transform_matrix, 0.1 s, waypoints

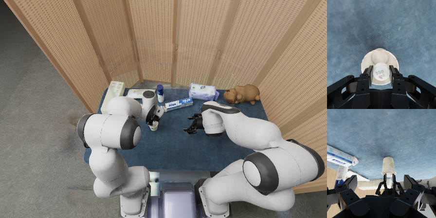R 380 -95 188, 31 67 -67, -91 42 0, 85. L 443 146 103, -1 2 -100, -90 43 2, 29. Camera -128 38 1174, 54 2 -84, 0 -100 -2
right matrix: -0.279 -0.909 0.309 0.380 -0.609 0.417 0.675 -0.095 -0.742 0.000 -0.670 0.188; gripper: 0.085
left matrix: -0.425 -0.905 -0.012 0.443 -0.905 0.425 0.018 0.146 -0.011 0.018 -1.000 0.103; gripper: 0.029

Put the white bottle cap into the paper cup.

right matrix: -0.278 -0.911 0.303 0.380 -0.619 0.411 0.669 -0.094 -0.735 -0.002 -0.678 0.187
left matrix: -0.420 -0.907 -0.005 0.445 -0.907 0.420 0.002 0.143 0.000 0.005 -1.000 0.095; gripper: 0.020
